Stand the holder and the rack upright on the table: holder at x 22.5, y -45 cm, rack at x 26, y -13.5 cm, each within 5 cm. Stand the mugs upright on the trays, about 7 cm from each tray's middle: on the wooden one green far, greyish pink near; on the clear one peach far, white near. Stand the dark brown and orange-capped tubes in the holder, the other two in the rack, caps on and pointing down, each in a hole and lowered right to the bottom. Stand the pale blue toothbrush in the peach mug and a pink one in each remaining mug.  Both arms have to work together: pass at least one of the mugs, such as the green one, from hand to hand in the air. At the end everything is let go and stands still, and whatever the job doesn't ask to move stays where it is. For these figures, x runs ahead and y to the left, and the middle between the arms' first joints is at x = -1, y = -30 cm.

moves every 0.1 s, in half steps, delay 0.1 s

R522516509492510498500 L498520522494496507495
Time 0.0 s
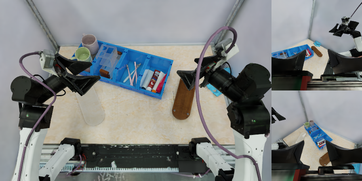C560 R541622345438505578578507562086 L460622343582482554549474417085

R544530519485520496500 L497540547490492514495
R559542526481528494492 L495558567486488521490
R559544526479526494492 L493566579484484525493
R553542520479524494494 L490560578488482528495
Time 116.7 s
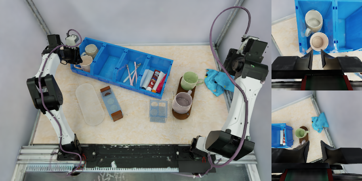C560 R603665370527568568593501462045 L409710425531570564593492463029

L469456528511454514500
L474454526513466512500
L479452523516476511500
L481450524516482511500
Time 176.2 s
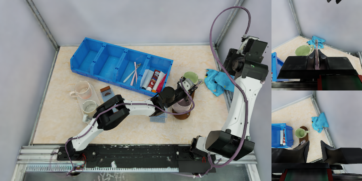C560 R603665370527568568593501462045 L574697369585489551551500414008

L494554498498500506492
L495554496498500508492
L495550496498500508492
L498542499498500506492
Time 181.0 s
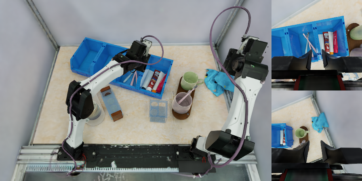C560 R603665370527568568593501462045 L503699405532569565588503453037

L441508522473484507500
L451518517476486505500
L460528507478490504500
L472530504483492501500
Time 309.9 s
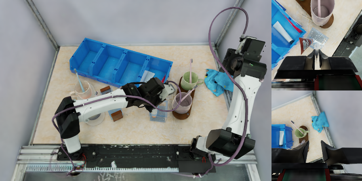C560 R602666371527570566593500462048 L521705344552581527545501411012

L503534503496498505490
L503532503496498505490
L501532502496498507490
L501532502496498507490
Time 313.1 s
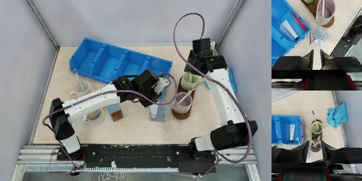C560 R565679379520577561594502467047 L513691347552580530549501413025

R441546508490516499500 L403462519502480501505
R462532503492516498500 L423476513501486502500
R459528505492516498500 L423476513502486501500
R457520506495514496500 L421472514502486501500
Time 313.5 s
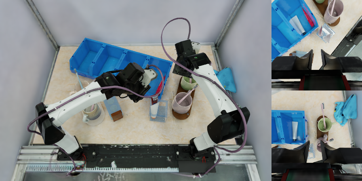C560 R554687381519580557594502465043 L501685351551578537557501418031

R443522508495512496500 L411468518502482499500
R458522502493510496500 L428470512502486499500
R461526499493512496500 L428470510502488499508
R460524501493514496500 L426474510502490501508
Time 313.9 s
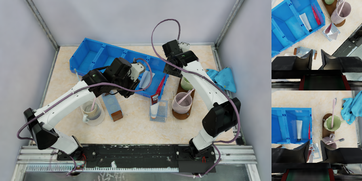C560 R543691384518582555594503465043 L490680355549576543565501424032

R449524504493512496500 L414474515502488501506
R460522501493510494500 L429478508501492502500
R463530499492510493500 L429474506502492501500
R467532499492512493500 L429474506502492501500
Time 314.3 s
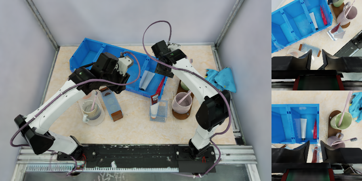C560 R533695386517583553593504464043 L479676359546574549572501431038

R455534504492512493500 L419470514502490499500
R465530498492510493500 L435472508502492499500
R472540496492510491500 L436466504502494499507
R478546496494510492500 L438464507503494497507
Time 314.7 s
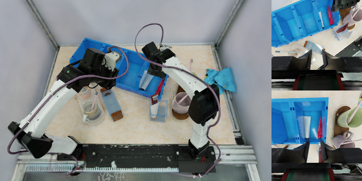C560 R524701388517585550593503463043 L468673363542573553578501437039

R473552500494508492500 L428458512505492497505
R475546501496508493500 L439454509507494496500
R489526503500506494500 L451454504507498496500
R503504503504508495500 L463458499506502495500
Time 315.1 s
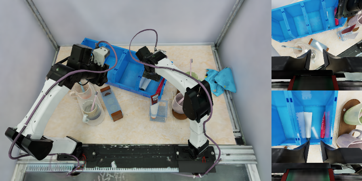C560 R518709388518587546592500462043 L457670367538573557583500444044

R512490503504508495500 L464462502505500497500
R514490502504506495500 L469468499
R515490500502506494500 L478470498505502497500
R515492498502506492500 L482476497
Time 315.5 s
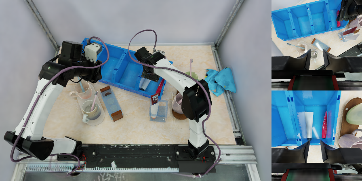C560 R517710388518587546592502461043 L451667369537571559585500448044

R515494498502506492500 L485476496
R514496496500504494500 L487474496504504499500
R510500493 L488472497504502499500
R506500493 L488474499
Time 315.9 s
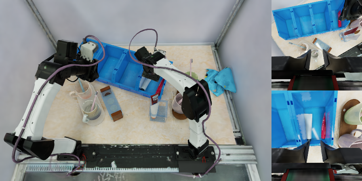C560 R519709389521586547591501459043 L447665369536571560586499449044

R503500497 L490478497
L495484496
L502488494502506499500
L504490495502506499500
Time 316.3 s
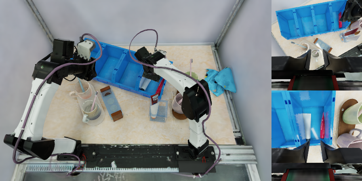C560 R519709388522586546591499458043 L446664370536570561587499450044

L504490495
L503490497
L503490497
L501490496
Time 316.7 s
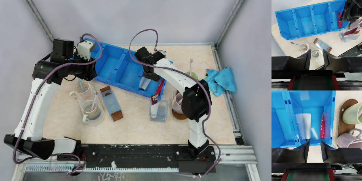C560 R519709388522586546591499458043 L446664369537570561586499449044

L501492496
L501494498
hold
hold
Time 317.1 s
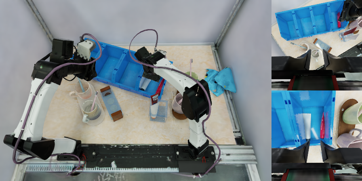C560 R519709388522586546591499458043 L446663369538570561585499448044

hold
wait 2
R512520503490500491500
R523540507478502481500
R537562509467502470500
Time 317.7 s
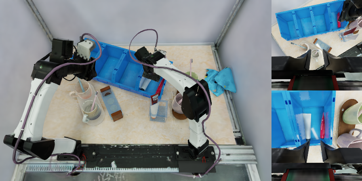C560 R519709389522586546591499458043 L446662369538570561585499448044

R553580505455502462500
R566584496452502457495
R571574492454502457495
R563566483465500465500
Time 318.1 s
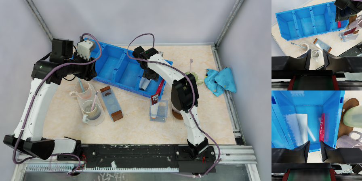C560 R522721393534589531589480458040 L446662369538570561585499448044

R557558477473498471500
R547552476483498480500
R539552480487498486500
R532554484491498489500
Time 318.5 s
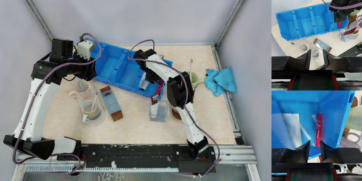C560 R527729392543588521586467461039 L446662369538570561585499448044

R523546492496498493500
R518540497498498493500
R518540495498498493500
R518536495498500493500
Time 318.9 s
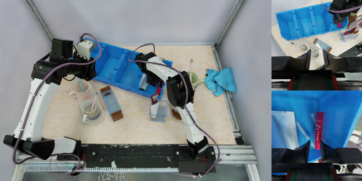C560 R529733391544588519586465463039 L446662369538570561585499448044

R518534495497500495500
R516534494495502494500
R516534494495502494500
R509532498499502502500
R499532502502502509500
R491530504504502516500
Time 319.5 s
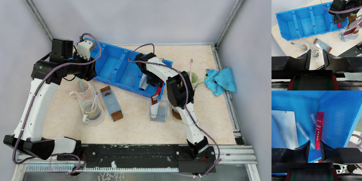C560 R529734391544587521586465463039 L446662369538570561585499448044

R483528508506502521500
R479528508507502525500
R474528511507502527500
R474528511505502524500
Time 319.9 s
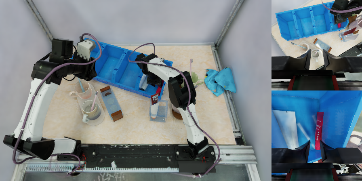C560 R529733391541588523587469463039 L446662369538570561585499448044

R476530512505502520500
R476530512503502518500
R476530512503504518500
R481530509503504518500
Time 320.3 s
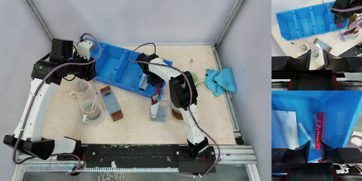C560 R529733391540589524588471463039 L446662369538570561585499448044

R485530508503504518500
R490530507503504518506
R492530506504504516506
R493534504502502515505
R498538501501502511500
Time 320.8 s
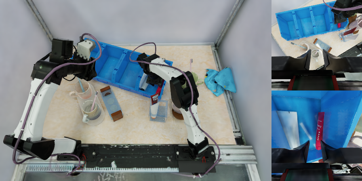C560 R528733391537590525589474462044 L446662369538570561585499448044

R500544500499502510500
R500548500497504510500
R500548500497504510500
R500548500497504510500
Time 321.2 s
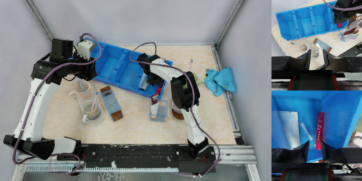C560 R528733391536590527589476462045 L446662369538570561585499448044

R500548500495504509500
R500548500495504509500
R500548500496504507487
R500548500496504507487
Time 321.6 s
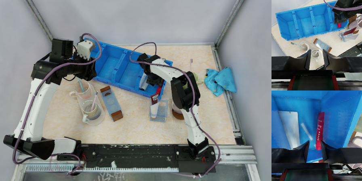C560 R528733391535590527589476462044 L446662369538570561585499448044

R500548500495504509486
R493550502497504510494
R491550504499504512492
R488550505499504512494
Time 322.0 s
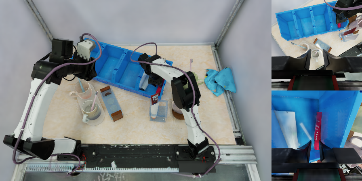C560 R530733390537589526589474462030 L446662369538570561585499448044

R488550505499504512472
R486552506499504512474
R483552510500504515484
R489562501497504510500
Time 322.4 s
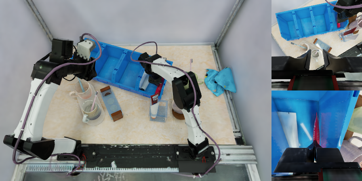C560 R529732392534590528590477462000 L446662369538570561585499448044

R503556488493504504500
R511542482490504499500
R508524486492504500500
R504504495
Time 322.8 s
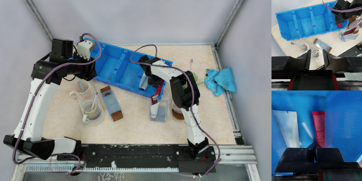C560 R528739391532591526590479462000 L446662369538570561585499448044

R503504497
R503504497
R501504496
R503504497
R501504496
R503504497
R499482498
R492462500
R487436500499502502514
R482412503503502503505
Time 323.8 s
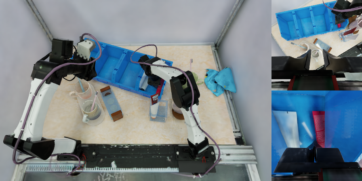C560 R527738392532591525590479461000 L446662369538570561585499448044

R474388490517500507519
R465372477526498512511
R455350468537498517533
R464366475535496515521
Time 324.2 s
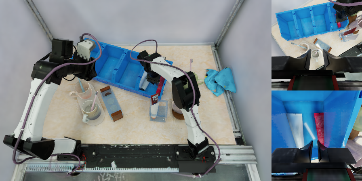C560 R524728392530591529590484459022 L446662369538570561585500448044

R464362479541498516514
R484410489529500508500
R493442494520502504500
R499460502514502502500
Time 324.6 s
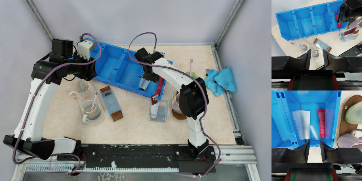C560 R519713388522588541591496460039 L446662369538570561585500448044

R499468502513502500500
R499468502513500500500
R499468502513500500500
R499468502511500499500
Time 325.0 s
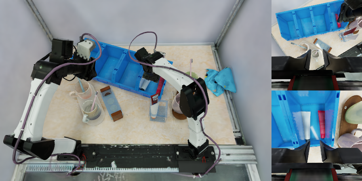C560 R519713388522588542591497459039 L446662369538570561585500448044

R499470502510500501500
R499480502506500502500
R499492502
hold
